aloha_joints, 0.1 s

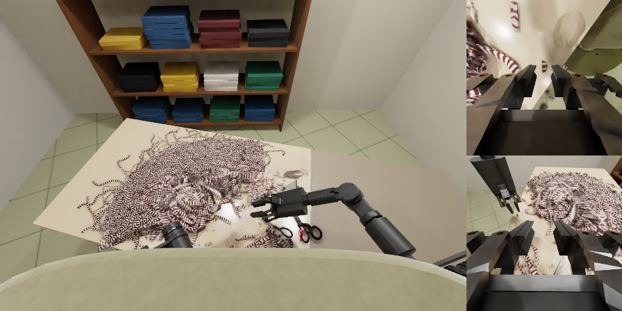R joints -77 74 69 -72 75 66 -86, 464 -73 226, 10 80 -59, 99 -13 0, 31. L joints -88 -94 146 -79 5 82 17, 328 197 49, 0 2 -100, -96 -28 -1, 25. Torso joints 374. Base. Camera 120 0 981, 64 2 -77, 0 -100 -2
[-1.528, -1.648, 2.542, -1.378, 0.092, 1.435, 0.301, 0.32, -1.349, 1.286, 1.203, -1.258, 1.303, 1.156, -1.494, 0.40, 0.374, 0.000, 0.000, 0.000]

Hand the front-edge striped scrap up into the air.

[-1.527, -1.639, 2.542, -1.380, 0.088, 1.430, 0.310, 0.32, -1.349, 1.286, 1.203, -1.258, 1.303, 1.156, -1.494, 0.41, 0.374, 0.000, 0.000, 0.000]
